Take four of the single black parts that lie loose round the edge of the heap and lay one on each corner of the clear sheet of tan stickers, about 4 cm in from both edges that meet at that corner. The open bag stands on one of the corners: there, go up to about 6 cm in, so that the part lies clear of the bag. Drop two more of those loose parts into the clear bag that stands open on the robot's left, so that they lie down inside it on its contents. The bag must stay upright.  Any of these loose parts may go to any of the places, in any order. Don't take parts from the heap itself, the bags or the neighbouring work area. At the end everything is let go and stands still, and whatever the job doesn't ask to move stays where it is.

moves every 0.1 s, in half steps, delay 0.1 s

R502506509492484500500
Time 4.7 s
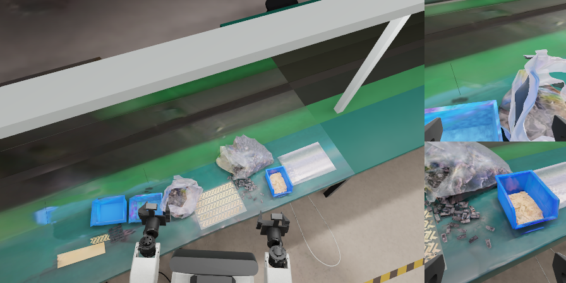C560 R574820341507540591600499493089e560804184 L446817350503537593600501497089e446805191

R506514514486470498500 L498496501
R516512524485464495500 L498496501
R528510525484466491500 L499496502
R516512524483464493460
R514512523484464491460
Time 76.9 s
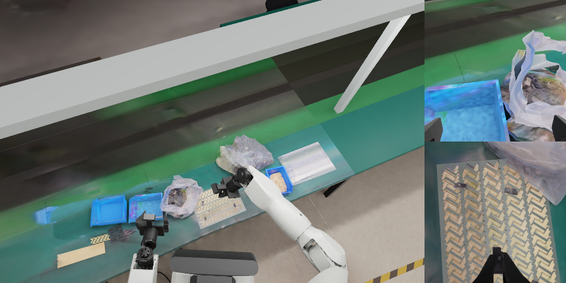C560 R516832363450585486473500596007e609784285 L445817339502538593600501497089e445799180

R422480487498512508493
R419484486498512508493
R416484489500512508493
R420484489500512506493
R420490489500510506493
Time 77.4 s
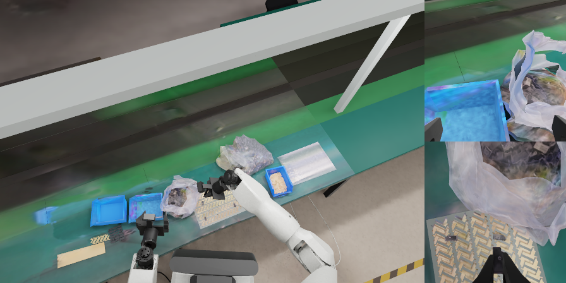C560 R498828362444583492485500599007e600789285 L445817339502538593600501497089e445799180

R418492488498506506493
R417496490499506504493
R419506492
R425520492
R436524491
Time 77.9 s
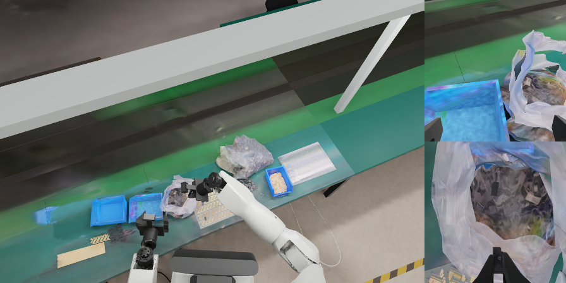C560 R480827360441581495491499600007e589793287 L445817339502538593600501497089e445799180

R454516494
R465516498
R471522500e467514492
R477524499e469514491
R475520493
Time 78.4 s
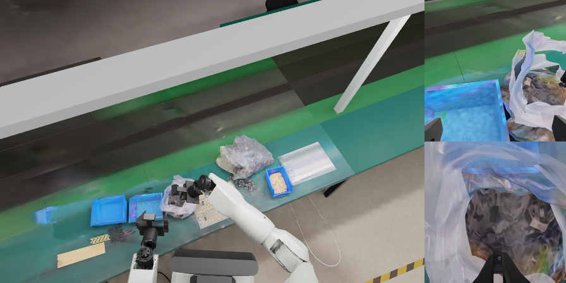C560 R471832360442581496491499600007e580795287 L445817339502538593600501497089e445799180

R478514496
R482510499
R484510499
R484512497
R484514497
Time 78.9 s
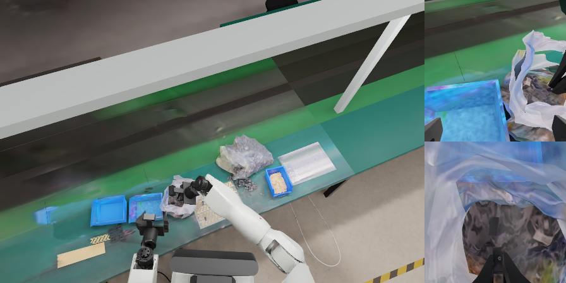C560 R467834359441581495491500600008e577796287 L445817339502538593600501497089e445799180

R489510497
R492504498500498500514
R496502499502498501514
R496500499502500501511
R496500499
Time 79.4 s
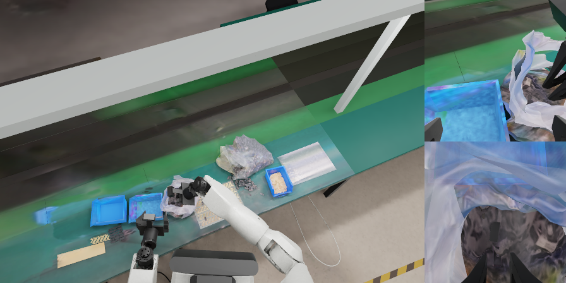C560 R466836359441581495491500600019e575796286 L445817339502538593600501497089e445799180

hold
hold
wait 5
R515480500
R529458502
R549436504500500500530
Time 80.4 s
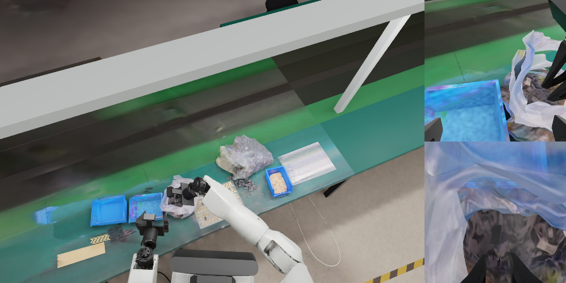C560 R466834358441581495490499600020e576796286 L445817339502538593600501497089e445799180

R573430515501502498530
R582428520502502499517
R582432518
R572446511
R564458509
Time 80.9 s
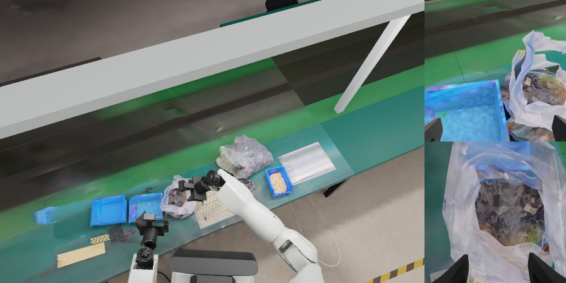C560 R481818360441580495491499600049e589792288 L445817339502538593600501497089e445799180

R538476507
R515490505
R506498502
hold
hold
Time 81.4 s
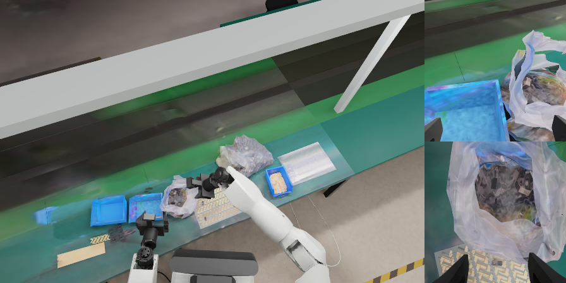C560 R488814361441581496491499600049e595790288 L445817339502538593600501497089e445799180

hold
hold
hold
hold
hold
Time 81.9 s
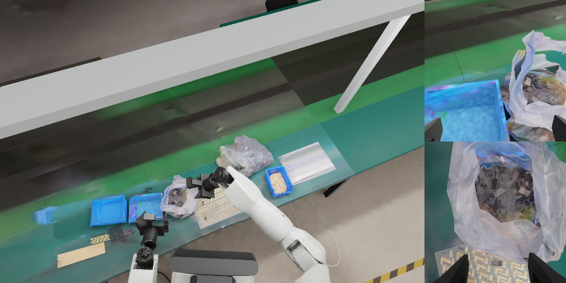C560 R488814361441581496491499600049e595790288 L445817339502538593600501497089e445799180

hold
hold
hold
hold
hold
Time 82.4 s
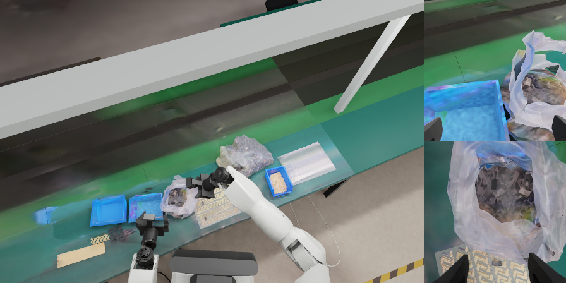C560 R488814361441581496491499600049e595790288 L445817339502538593600501497089e445799180

done
